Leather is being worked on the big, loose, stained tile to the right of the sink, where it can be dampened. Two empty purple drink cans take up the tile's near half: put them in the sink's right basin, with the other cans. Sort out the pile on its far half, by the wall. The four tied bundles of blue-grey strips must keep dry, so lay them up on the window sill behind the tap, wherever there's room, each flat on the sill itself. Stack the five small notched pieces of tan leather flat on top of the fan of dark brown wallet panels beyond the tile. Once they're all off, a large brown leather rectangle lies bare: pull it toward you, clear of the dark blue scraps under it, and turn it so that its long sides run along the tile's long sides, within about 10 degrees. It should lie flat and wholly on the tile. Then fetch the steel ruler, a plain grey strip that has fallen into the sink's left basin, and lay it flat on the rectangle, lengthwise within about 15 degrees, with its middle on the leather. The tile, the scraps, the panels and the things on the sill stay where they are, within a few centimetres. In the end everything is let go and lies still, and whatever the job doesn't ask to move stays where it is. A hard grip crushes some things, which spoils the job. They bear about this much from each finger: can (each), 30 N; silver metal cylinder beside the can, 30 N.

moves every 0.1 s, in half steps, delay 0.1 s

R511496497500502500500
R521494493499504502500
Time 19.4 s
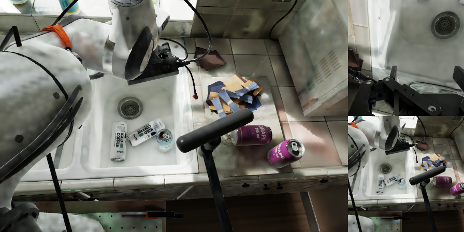C564 R497656367512595527404518480087e456557242

R550486485497508503500
R573480476496512507500
R608468467494518509500
R633462462493524511500
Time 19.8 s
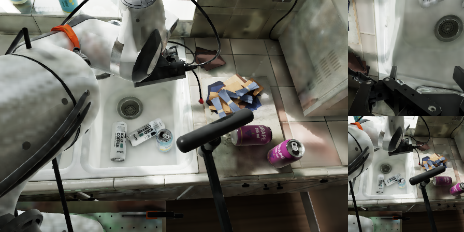C564 R504656364512596525403516484087e457557242

R652458459492526512500
R660458459492528514500
R666460462490530514500
R667462465488530513500
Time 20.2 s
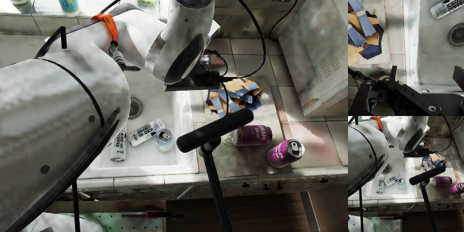C564 R527650354510597520401510498087e459557243

R668464469488530513500
R671468472489530511500
R673474474489530509500
R673480474489530509500
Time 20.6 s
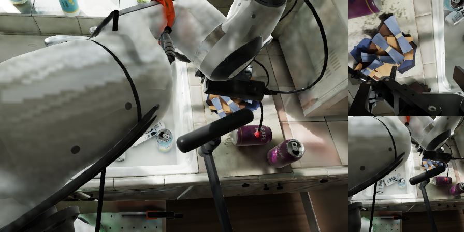C564 R552645346506599514401504515087e464559253

R664488460489528509500
R658492444490528508500
R644496421492528508500
R632496403494528509500
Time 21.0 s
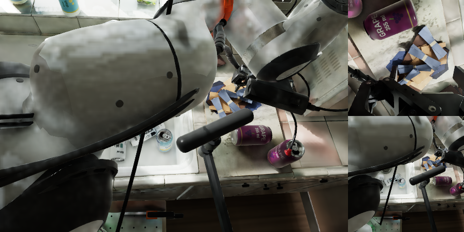C564 R576643336504600508405502531087e472564267

R614494394494528507500
R600492392496526507500
R584492405496522505500
R573494414496520505500
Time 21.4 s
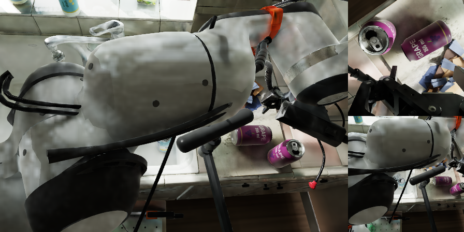C564 R593644317502600503411500546087e480569271

R565496429497518503500
R558496439499516504500
R547500457499512504500
R538502469499508504500
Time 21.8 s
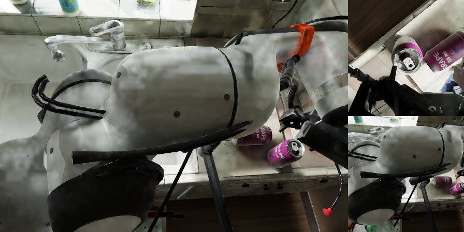C564 R601644304501600500417500555087e486572271

R526508486
R516512500
R511508507
R508502508
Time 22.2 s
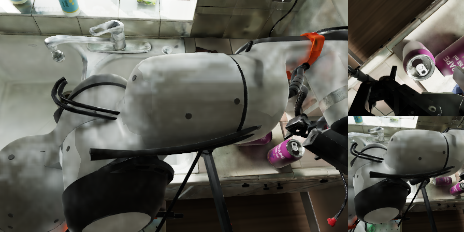C564 R604646300499600498418500558087e489574272

R508496508
R508492508
R508492508
R508492508
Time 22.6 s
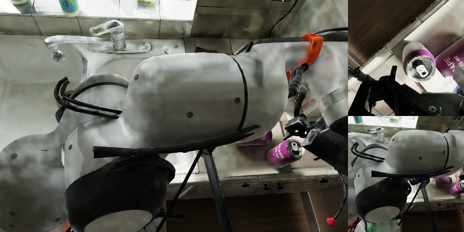C564 R604647300499600498418500558087e489574272

R507494506
R506496502
hold
hold
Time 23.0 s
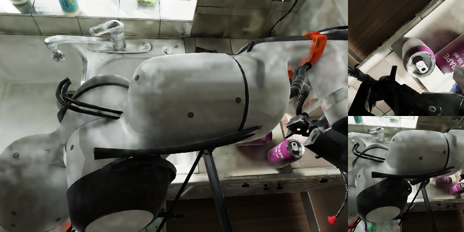C564 R605646301499600500418499557087e490575273

hold
hold
hold
hold
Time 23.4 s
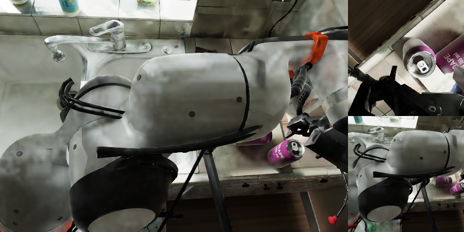C564 R606646301499600500418499557087e490575273

hold
R500508500
R502518501
R504538501
R504558501
R506568502
R504572501
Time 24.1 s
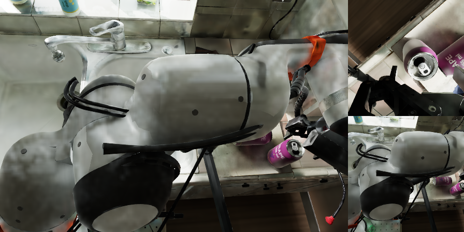C564 R606650301498600499418499557087e491576274

R499564502
R497552503
R495538505
R494526507
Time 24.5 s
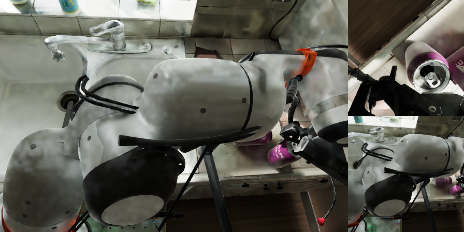C564 R607659300498600498418499557087e492578276

R494516507
R494512507
R494508507
R494508507
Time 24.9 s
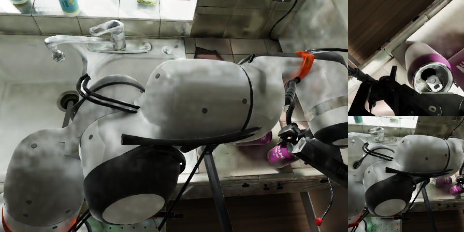C564 R607661300498600498418499558087e492578276

R494508507
R494508507
R493506504
R493502504
R491496502
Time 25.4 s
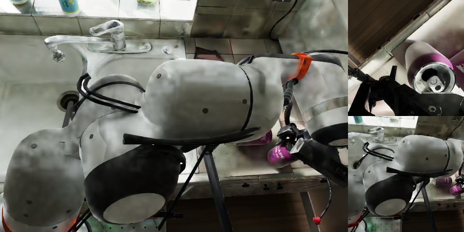C564 R607663301499600499418500557087e492578276

R492492500
R494492500
R496494499
hold
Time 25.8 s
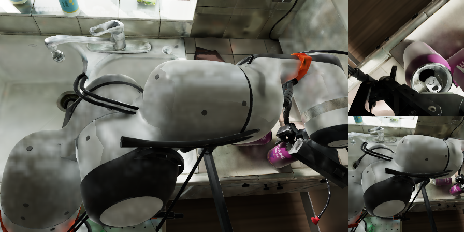C564 R607662301499600500418499557087e492577275

hold
R501504498
R502504499
hold
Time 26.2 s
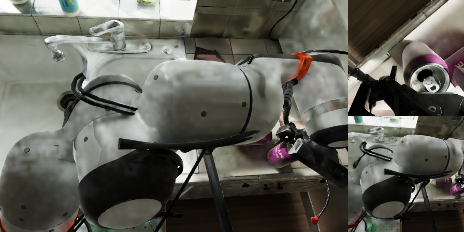C564 R606662301499600501418499557087e491577275

R502500499
R502500499
R503500497
R503500497
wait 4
R502500499498500499476
R502500499498500499476
R502500499498500499477
